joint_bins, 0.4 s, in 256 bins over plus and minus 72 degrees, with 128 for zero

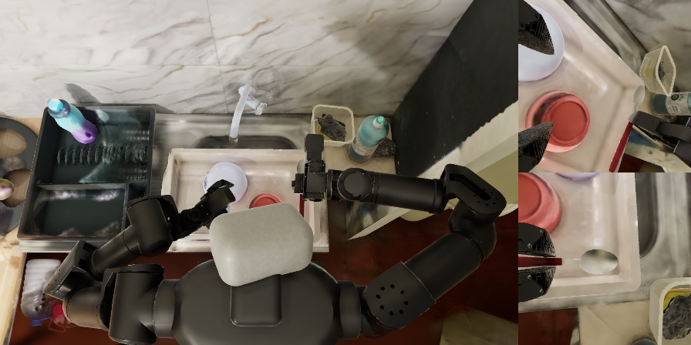R joints -81 -57 98 -134 -145 5 -76, 344 -132 113, 23 2 -97, -5 -100 -3, 11. L joints -3 47 -19 -157 55 77 12, 303 55 130, 46 -54 -70, -83 -54 -12, 85. Camera 28 -10 1215, 31 1 -95, 1 -100 -1

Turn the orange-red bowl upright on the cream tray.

124 126 133 127 131 130 129 0 74 124 79 166 235 119 226 255
